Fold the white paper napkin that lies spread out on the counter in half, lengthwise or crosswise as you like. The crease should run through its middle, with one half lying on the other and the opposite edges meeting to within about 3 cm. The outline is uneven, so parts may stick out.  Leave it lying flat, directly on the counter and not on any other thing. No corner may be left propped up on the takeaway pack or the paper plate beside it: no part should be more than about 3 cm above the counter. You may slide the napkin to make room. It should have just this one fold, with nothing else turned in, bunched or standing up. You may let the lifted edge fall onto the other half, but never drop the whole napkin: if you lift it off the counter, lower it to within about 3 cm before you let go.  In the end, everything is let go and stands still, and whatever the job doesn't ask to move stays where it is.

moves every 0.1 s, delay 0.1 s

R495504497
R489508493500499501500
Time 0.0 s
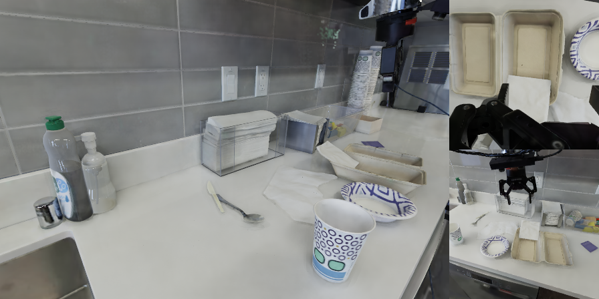C521 R606518400522598501437515424088e632434287

R478515487500497503488
R469520482500496504488
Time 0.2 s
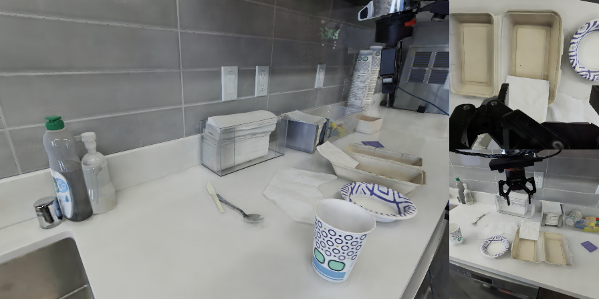C521 R604519399522598501438515423086e632434287

R466521479500497505491
R464522476500497505491
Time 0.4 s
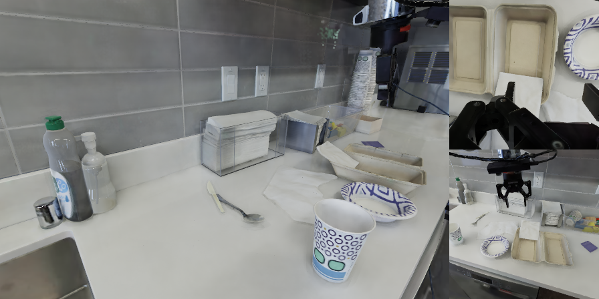C521 R598524396520598501441513420075e631434286

R464522475500498506491
R464522474500498506493
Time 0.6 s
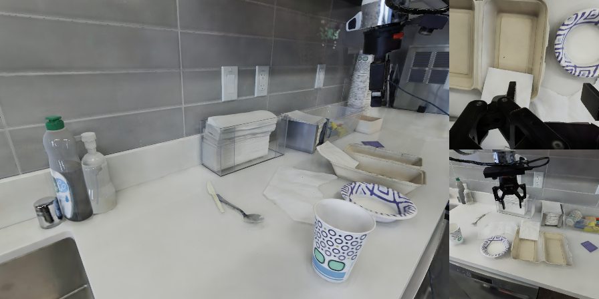C521 R594527394518598501442512419067e631434286

R464522473500497506491
R463522473500497506491
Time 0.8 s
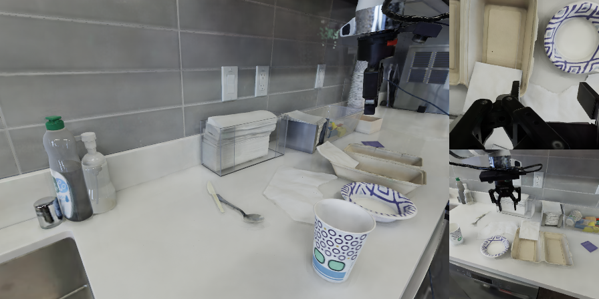C521 R588532389516599501444509418063e631434286

R463522473501498506491
R463522473501498506489
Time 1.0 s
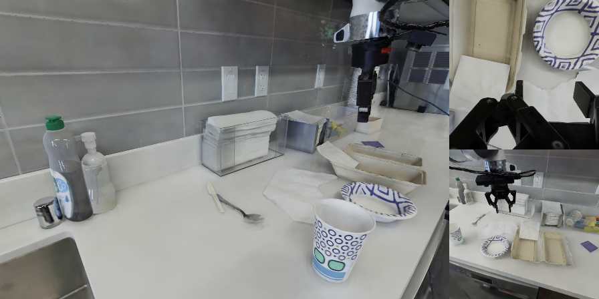C521 R583535387514599501446508417058e630434286

R463522473500498506490
R464522473500498506493
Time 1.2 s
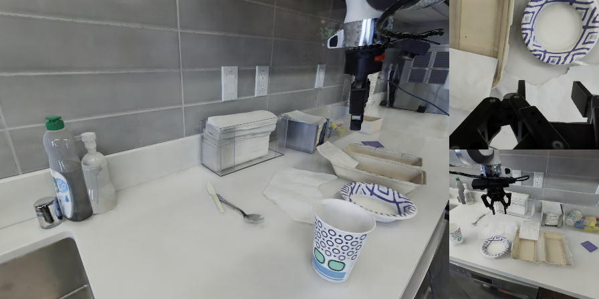C521 R578538383512599501447507415048e630434285

R464522474500498506490
R463523474500498506490
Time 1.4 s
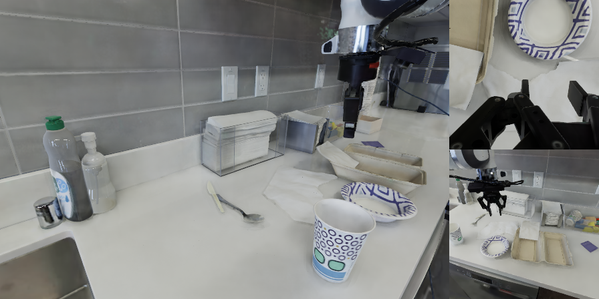C521 R571543379509600501449505414042e630434285

R463524475500498506493
R463526476499498505492
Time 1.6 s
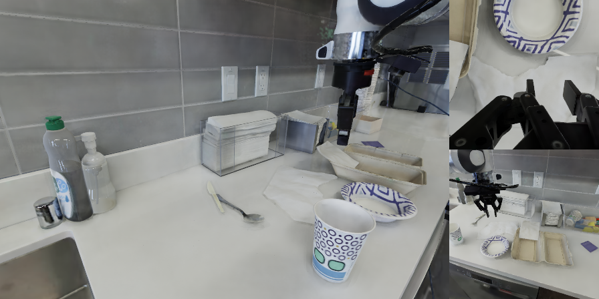C521 R567545376507600501451504413038e629434285

R463527477499498504492
R463528479499499504492
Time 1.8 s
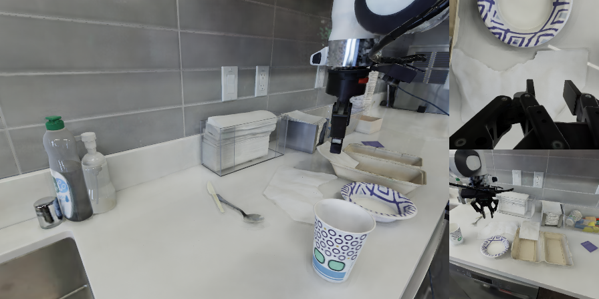C521 R562549372505600501453503412032e628434286

R464530480499499504500
R466530481499500503500
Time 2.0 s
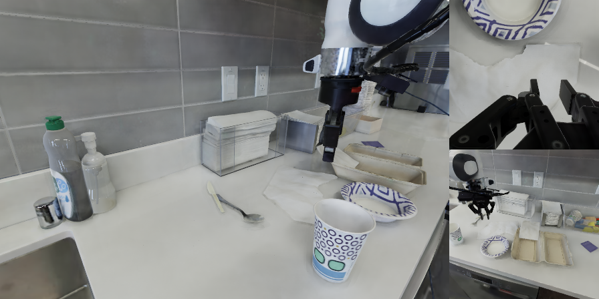C521 R557553369503600501454502411030e626434287

R470528483
R476522487499501502500
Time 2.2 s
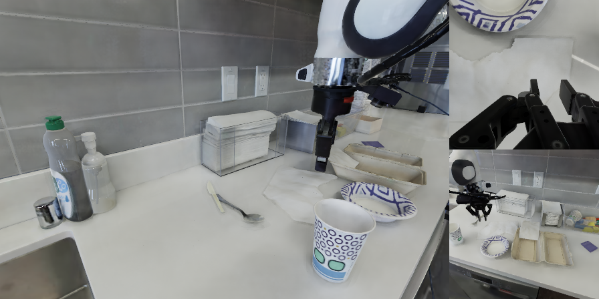C521 R553557366503600501455502411030e623435289

R479519489
R482516491
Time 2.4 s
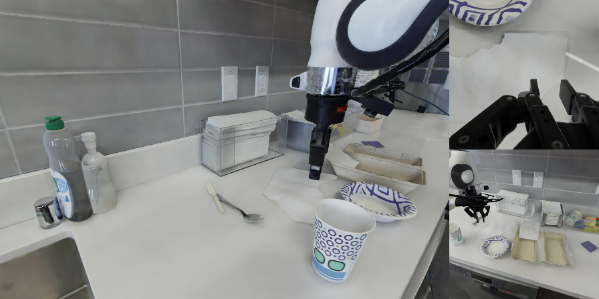C521 R550560365502600500455501410030e621435291

R484514492
R485512493500501502500
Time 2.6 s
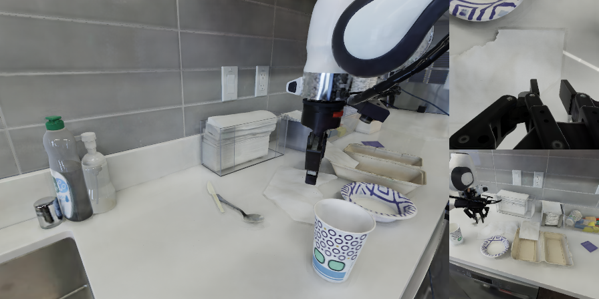C521 R548562364502600500455501410030e620435292

R487510493
R489509494
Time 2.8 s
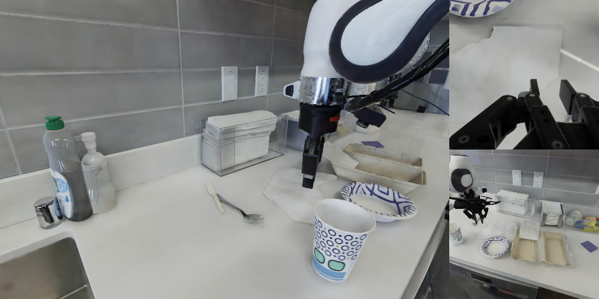C521 R547564363502600500456501410030e619436292

R489508494
R489508494
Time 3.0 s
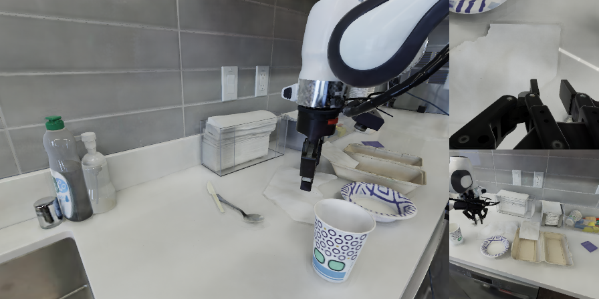C521 R546565362502600500456501410030e618436293

R489508494
R491506495
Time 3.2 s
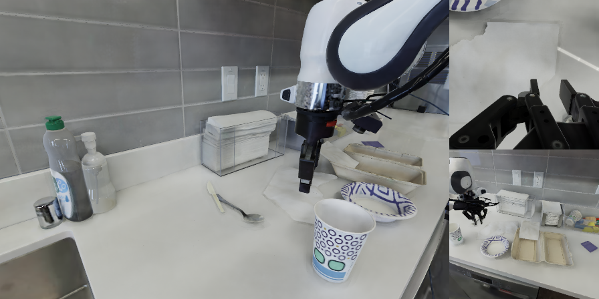C521 R545566362501600501456501410030e618436293

R493505496
R494503497
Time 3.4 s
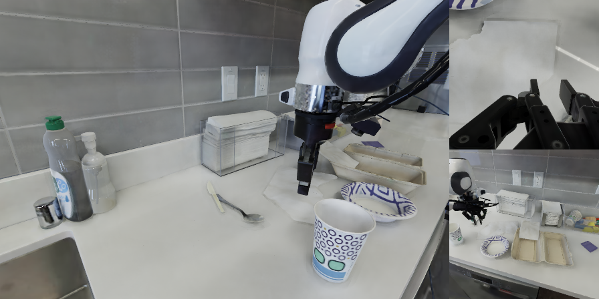C521 R545566361502600500456501410030e617436294

R494502498
R494501498
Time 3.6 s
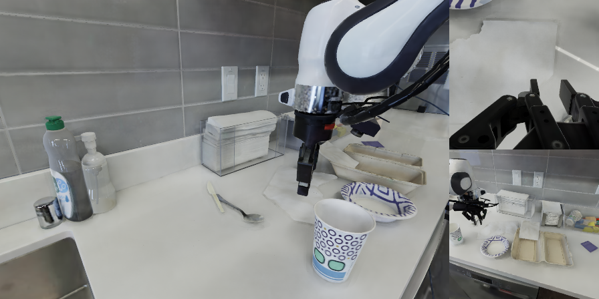C521 R545567361501600500456501410030e617436294

R495501498
R495501498
R497501499
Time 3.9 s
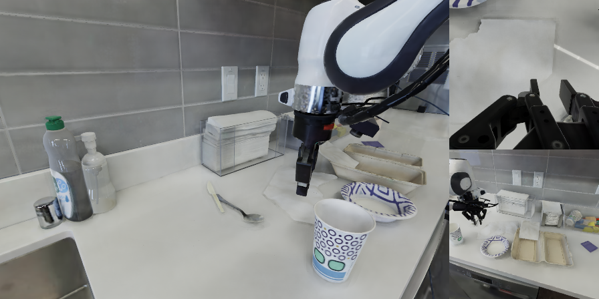C521 R544567361501600500455501411030e617436294

R498501499
hold
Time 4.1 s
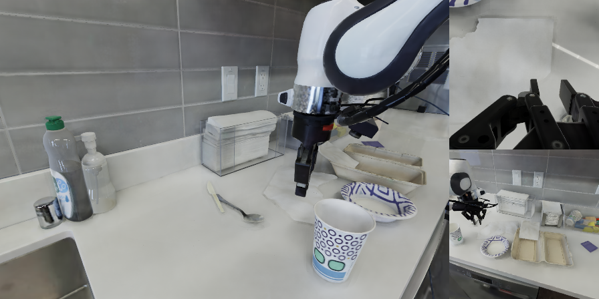C521 R543567361500600500455500411030e617436294

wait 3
R503508497
R505518493500499500500
R506525491
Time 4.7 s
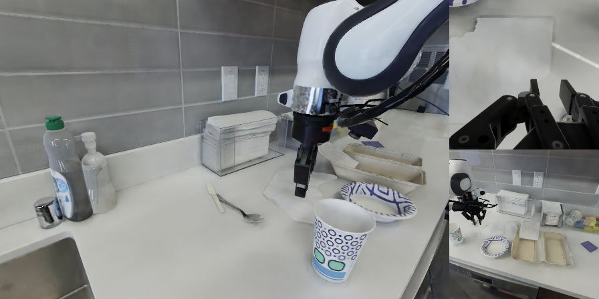C521 R544568360500600500455500411030e616436294

R507528490500498500500
R506525492
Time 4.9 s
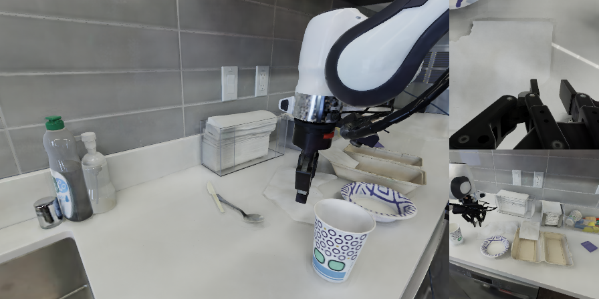C521 R544572359500600500455500411030e615437295

R505518495
R503513497
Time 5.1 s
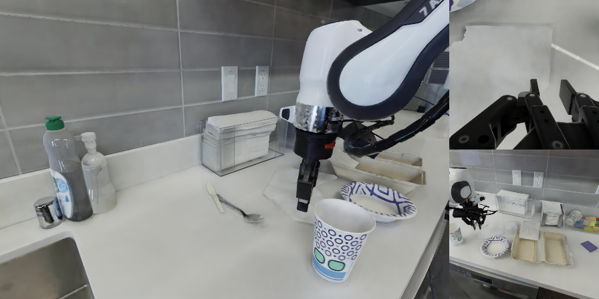C521 R545576358500600500455500411030e614437296

R502511498
R502510498
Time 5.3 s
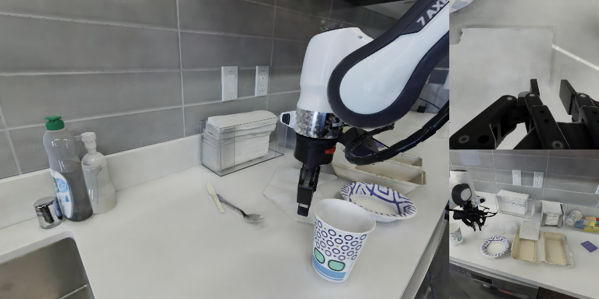C521 R545578358500600500455500411030e613437297

R502510498
R502509498
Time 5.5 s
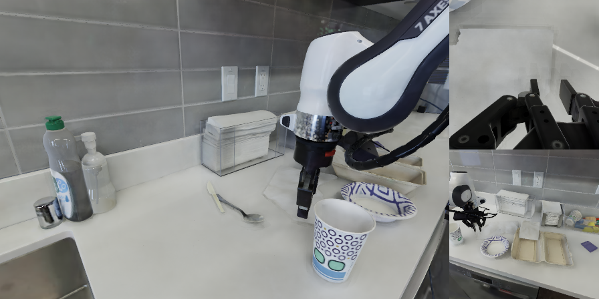C521 R545579358500600500455500411030e612438298

R502509499
R502510499
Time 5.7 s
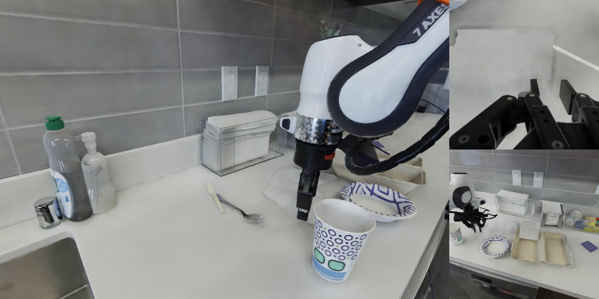C521 R545580358500600500455500411030e611438299

R502507499
R502505499
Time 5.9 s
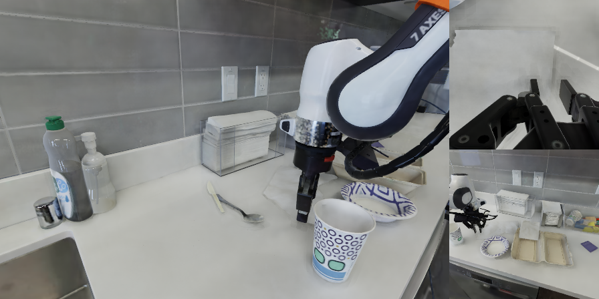C521 R545582358500600500455500411030e611438299

R502502499
R502501500
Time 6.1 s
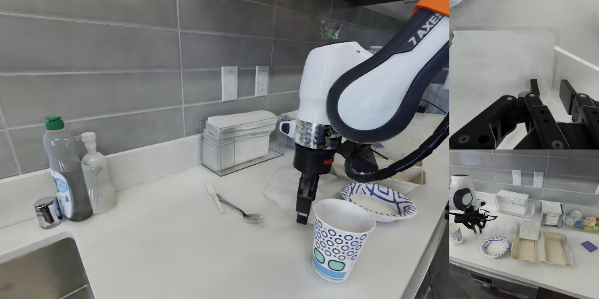C521 R545582357500600500455500411030e610439300

hold
hold
R502500499
R502500500
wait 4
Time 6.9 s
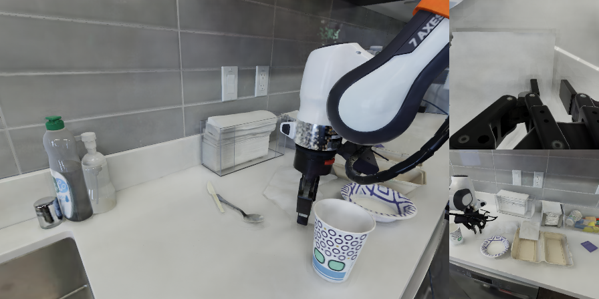C521 R545582357500600500456500410030e610439300

hold
R501499500500499500470
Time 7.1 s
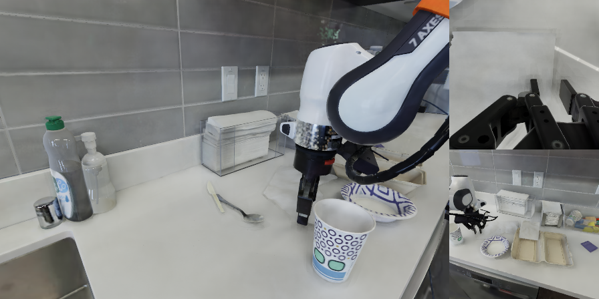C521 R545582357500600500456500410028e610439300

R501499500500499500470
R501499500500500500473
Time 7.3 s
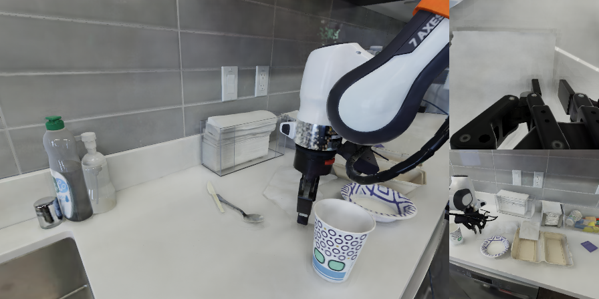C521 R545582357500600500456500410017e610439300

R501499500500500500483
R501499500500500500492
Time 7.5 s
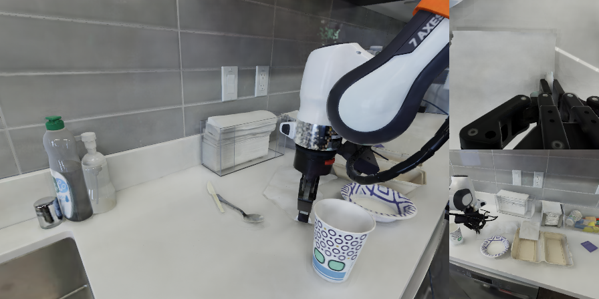C521 R545582357500600500456500410008e610439300

R501499500500500500492
R501499500500500500492
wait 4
R500492501
R500485502
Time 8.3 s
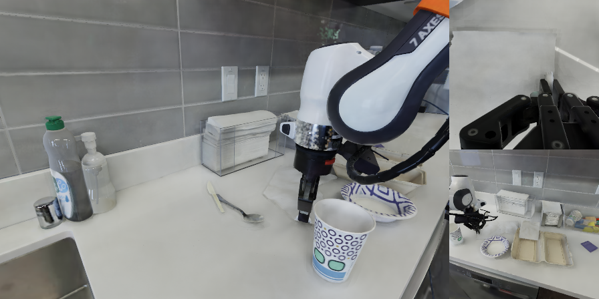C521 R545582357500600500457500410008e611438299

R498468503
R498453503
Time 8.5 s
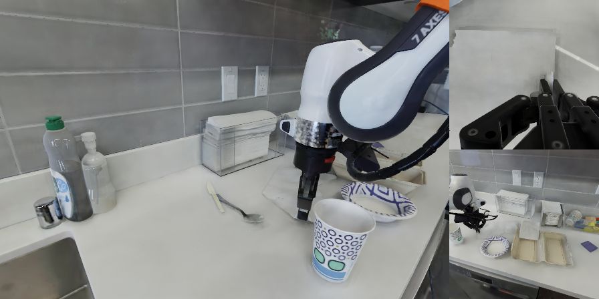C521 R545580358499600501457500410008e612438298

R495441506
R492435508
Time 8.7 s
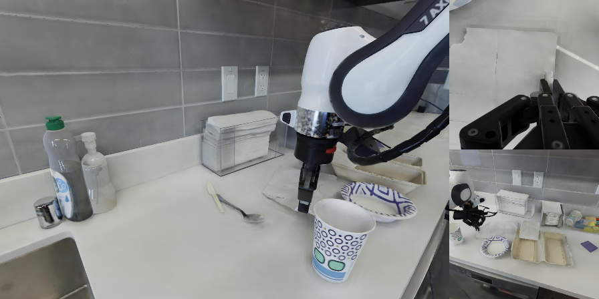C521 R544570359499600501457501410008e617436293

R490436510
R489441511
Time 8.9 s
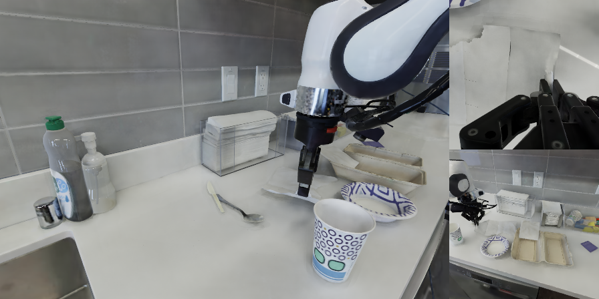C521 R543562360499600502457501410008e620435291

R490455509
R492469508
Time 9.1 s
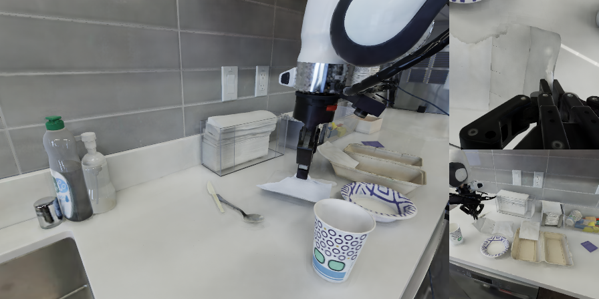C521 R542553361499600502457501410008e622435288

R495484505
R497494503498500498492
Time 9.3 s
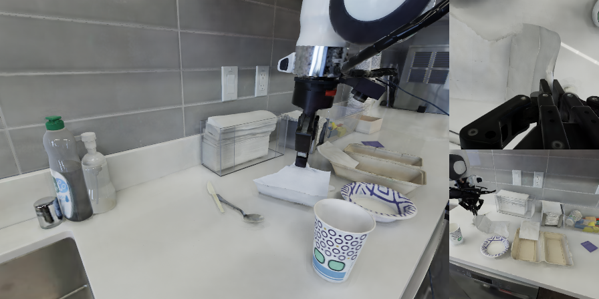C521 R541550362499600502457501410008e623434288

R498499502
R498500501
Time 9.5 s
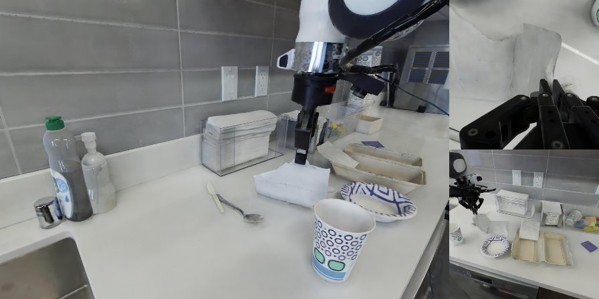C521 R541549362499600502457501410008e623434288

R498500502
R498500502
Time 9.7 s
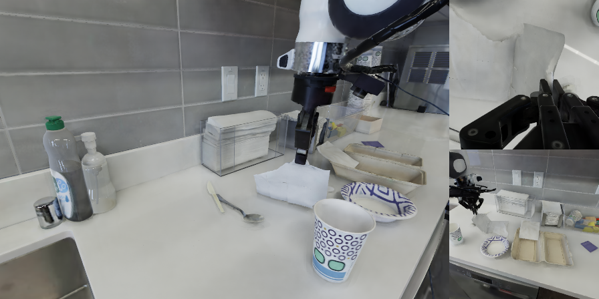C521 R541549362499600502457501410008e623434288

R497500502
R497501502
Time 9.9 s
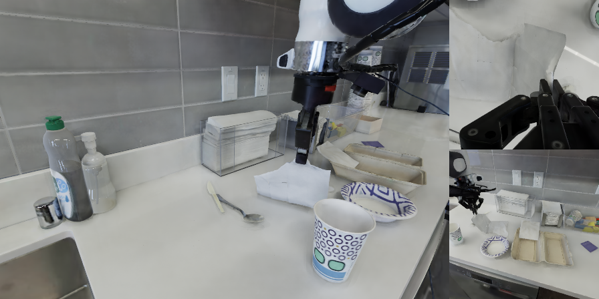C521 R541549362500600501457501410008e623435288

R497502502
R498503502
